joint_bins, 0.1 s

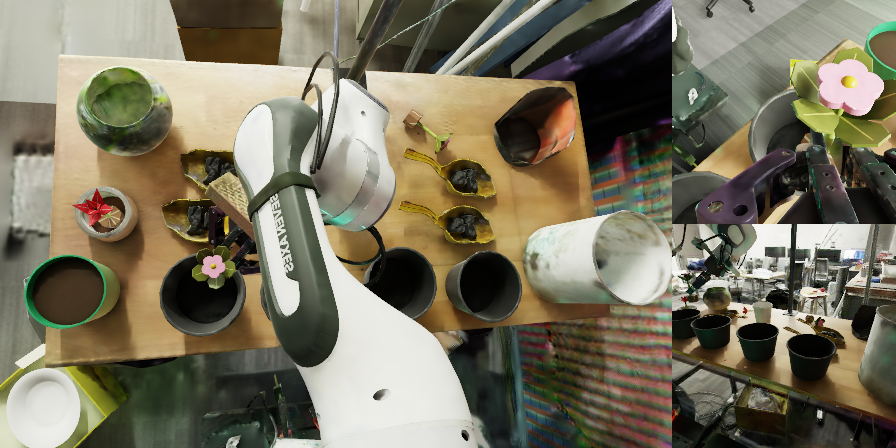R joints 35 25 -30 -98 46 81 38, 482 256 183, -56 53 -64, 69 72 -1, 8. Camera 444 211 842, 16 -21 -97, -2 -98 21

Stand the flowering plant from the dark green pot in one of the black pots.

131 128 128 122 129 134 127 0
